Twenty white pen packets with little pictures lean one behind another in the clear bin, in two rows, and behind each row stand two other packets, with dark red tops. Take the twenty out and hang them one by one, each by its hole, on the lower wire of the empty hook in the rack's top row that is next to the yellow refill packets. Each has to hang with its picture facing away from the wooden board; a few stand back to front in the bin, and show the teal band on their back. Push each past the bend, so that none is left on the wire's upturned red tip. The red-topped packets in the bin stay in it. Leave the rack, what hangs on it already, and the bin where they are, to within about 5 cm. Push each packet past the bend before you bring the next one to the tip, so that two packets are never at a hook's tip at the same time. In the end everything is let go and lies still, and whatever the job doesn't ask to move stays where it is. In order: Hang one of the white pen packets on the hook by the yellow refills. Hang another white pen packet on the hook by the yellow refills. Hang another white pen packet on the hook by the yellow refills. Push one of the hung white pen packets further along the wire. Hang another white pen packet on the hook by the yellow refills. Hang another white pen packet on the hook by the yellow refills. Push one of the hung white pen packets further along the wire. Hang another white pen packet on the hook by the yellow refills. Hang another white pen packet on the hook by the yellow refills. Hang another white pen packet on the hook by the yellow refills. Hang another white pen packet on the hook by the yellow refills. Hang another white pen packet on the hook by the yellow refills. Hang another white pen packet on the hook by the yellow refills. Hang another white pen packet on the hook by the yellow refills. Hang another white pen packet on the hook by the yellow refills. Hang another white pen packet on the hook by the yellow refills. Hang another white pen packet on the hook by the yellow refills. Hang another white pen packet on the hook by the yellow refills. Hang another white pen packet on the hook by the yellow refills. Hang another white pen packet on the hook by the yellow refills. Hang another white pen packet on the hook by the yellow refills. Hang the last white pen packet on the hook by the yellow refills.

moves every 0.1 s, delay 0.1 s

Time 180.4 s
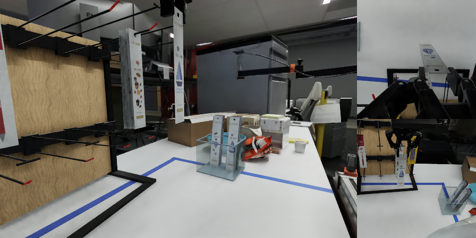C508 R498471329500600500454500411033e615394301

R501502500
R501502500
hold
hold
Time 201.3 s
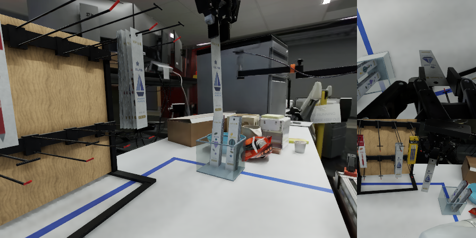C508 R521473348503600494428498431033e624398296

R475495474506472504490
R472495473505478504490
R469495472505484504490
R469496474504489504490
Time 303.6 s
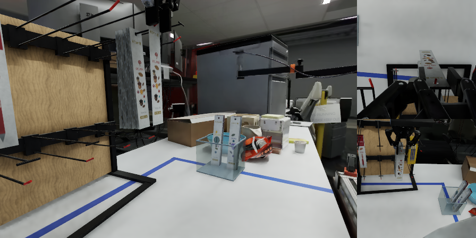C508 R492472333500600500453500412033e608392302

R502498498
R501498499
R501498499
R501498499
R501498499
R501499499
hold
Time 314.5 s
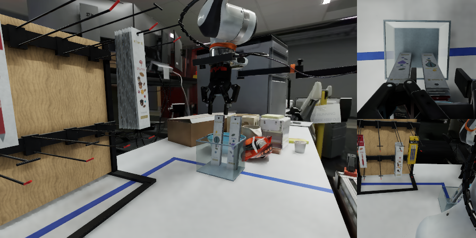C508 R534520411490598484420502560053e583394328

R501516509
R500513508
R499511507
R499508507
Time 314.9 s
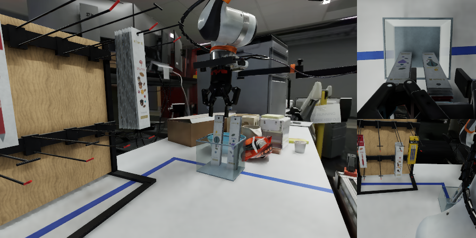C508 R535522411490598484420502560053e583394329

R499508507
R499507507
R500507506
R500506504
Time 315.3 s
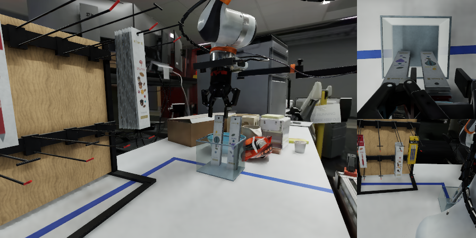C508 R534523412490598485419500559053e582395329

R500503502
hold
hold
R500498500
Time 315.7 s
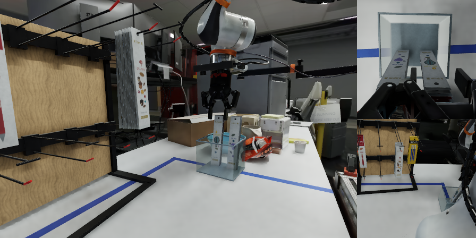C508 R535525413490598485419500559053e581395330

R500498500
R500498500
R500498500
R499498500
R499498500
R499498500
R499498500
R499498500
R499498499
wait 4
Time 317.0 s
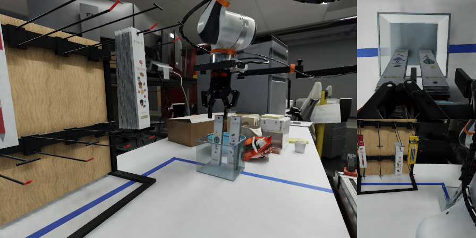C508 R534524413489598486419500559053e581395330

hold
R501500499500500500460
R500500499500500500460
R500500499500500500460
R500500499500500500460
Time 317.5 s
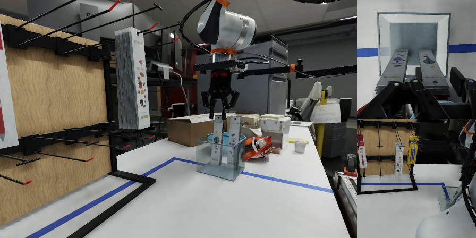C508 R534524413489598486419500559033e582395330

R500500499500500500467
R500500499500500500467
R501500499500500500467
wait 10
R500494500
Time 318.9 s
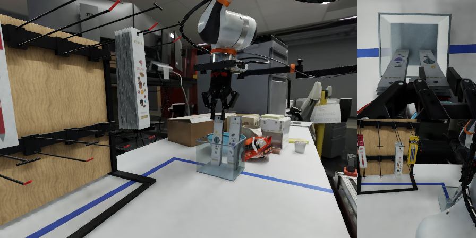C508 R534524413489598486419500559033e582395329

R499489500
R499475499
R499463498
R501446500
R502433502
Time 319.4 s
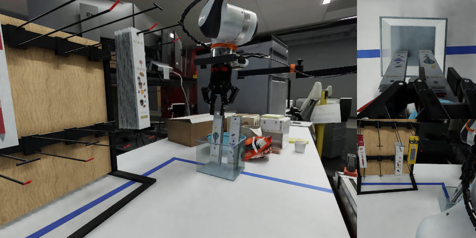C508 R533518412488598486419498558033e585394327

R504427502500499498490
R505426500500498497490
R507436493501491496490
R507448487502484496490
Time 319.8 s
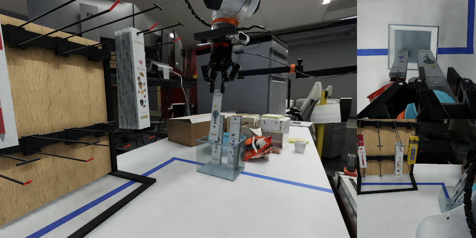C508 R534495411487598485417497555033e592392318

R507462478503478496490
R506471471503475496490
R507479464503473496490
R508485459503473496490
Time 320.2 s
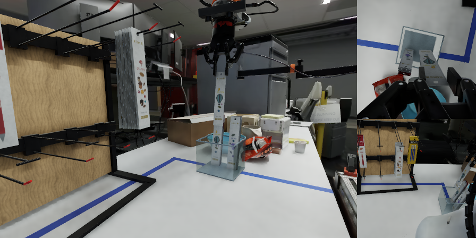C508 R535485405492599486408498538033e598391311

R509489456503473497490
R509490454504473498490
R507490454504472498490
R505490454504472499490
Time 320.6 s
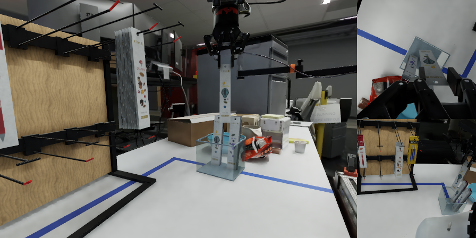C508 R537480390497599487400499509033e606392302

R502490454504472499490
R499490455505472499490
R495490456505473499490
R492490457505473499490
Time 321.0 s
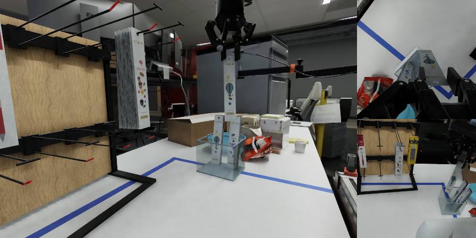C508 R536478378500599489401498485033e614395296

R488491460505473500490
R486491462504472500490
R483492464504472500490
R480492465504472500490
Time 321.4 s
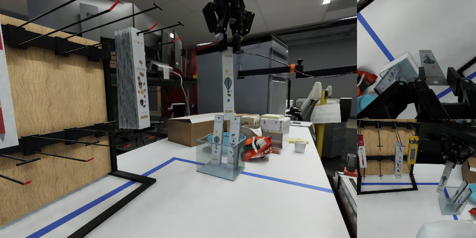C508 R530475363501600493410498456033e621398292

R477492466504472500490
R475492466504473500490
R474492466503473500490
R473492466503473501490
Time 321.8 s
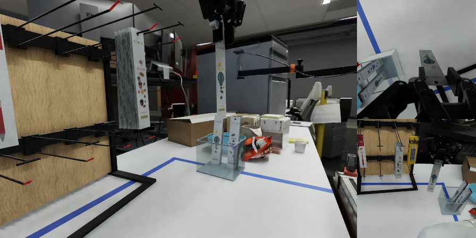C508 R523473352502600497426499433033e625399293

R471493466502473502490
R469492465502472502490
R466493464501478502490
R464493465500484503490
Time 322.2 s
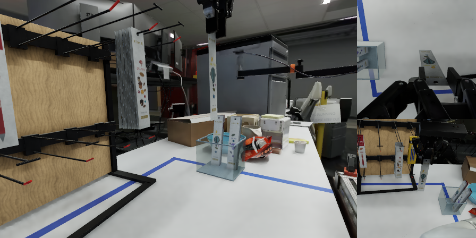C508 R518472342502600500443501418033e627399295

R464493469500490503490
R470494480500494502490
R468496487499496501490
R467497492
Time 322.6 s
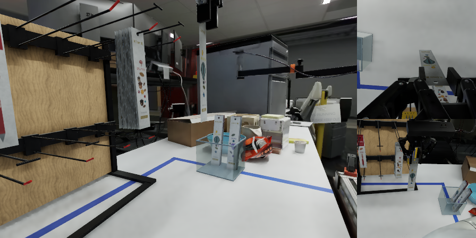C508 R512471333501600501453501412033e626399296

R465498493
R466498494
R468498494
R471498494
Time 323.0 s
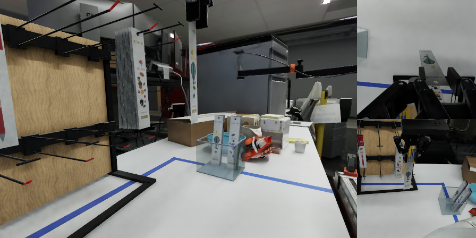C508 R507472331501600500455501411033e622397298

R473497494
R474497494
R474497494
R475497495
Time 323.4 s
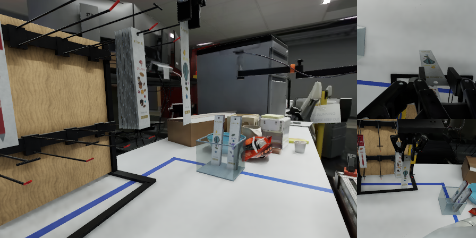C508 R504472330501600500455501411033e619396298

R478497496
R480497497
R482497498
R483497498
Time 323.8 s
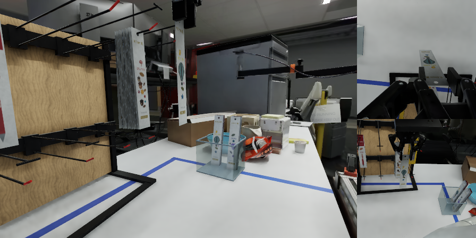C508 R502472330501600500455501411033e618395299

R483497497
R484497497
R486498498
R490499499
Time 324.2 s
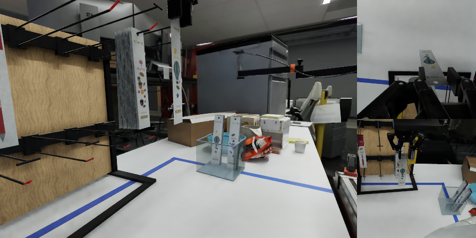C508 R500471329500600500454500411033e616395300

R494500500
hold
hold
R502499500
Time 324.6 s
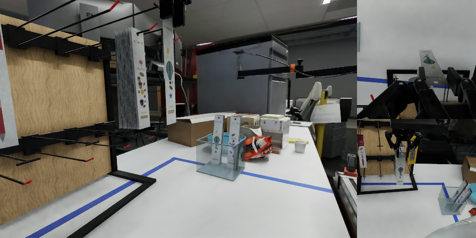C508 R498471329500600500454500411033e614394300

R503499500
R503499500
R503500500
R503500500
R503500500
R503500500
R503500500
R503501500
R503502499
